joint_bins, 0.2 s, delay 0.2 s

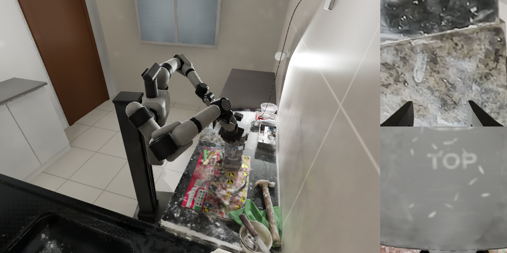R joints 45 132 101 -121 96 68 -40, 434 -104 191, 13 37 -92, 92 -39 -3, 16. L joints -75 75 -80 -144 -8 36 -71, 338 141 105, 0 0 -100, -92 40 0, 35. Torso joints 607. Base. Camera 309 -890 803, -8 82 -56, 100 10 0

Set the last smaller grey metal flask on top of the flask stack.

130 127 128 127 128 125 130 0 128 128 128 128 128 128 128 101 128 128 128 128
